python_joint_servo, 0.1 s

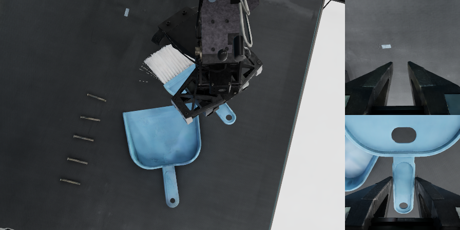R joints 21 7 25 7 52 145, -150 -121 86, -11 9 -99, -63 -78 0, 24. L joints 29 -14 43 0 62 -61, 114 249 112, 0 0 -100, 0 -100 0, 16. Camera -109 8 693, 5 -13 -99, -96 -27 -1
right.servo_j([0.367, 0.123, 0.430, 0.118, 0.899, 2.533])
right.gripper.move(0.024)
left.servo_j([0.501, -0.247, 0.744, -0.006, 1.081, -1.068])
left.gripper.move(0.016)

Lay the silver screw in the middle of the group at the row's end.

right.servo_j([0.316, 0.176, 0.350, 0.113, 0.908, 2.578])
right.gripper.move(0.000)
left.servo_j([0.565, -0.317, 0.768, -0.009, 1.120, -1.009])
left.gripper.move(0.017)
